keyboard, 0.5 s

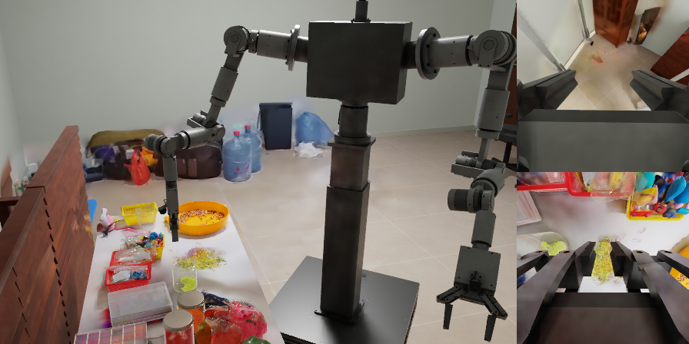R -311 803 1509, 0 100 -1, -20 1 98, 22. L 476 707 851, -34 67 -66, -89 0 46, 74. Base. Camera 930, 0 34 94, 100 0 0

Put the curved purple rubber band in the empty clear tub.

R> a44 f74 w101 q14 j1 x1 L> a1 B 0 0 -0.1
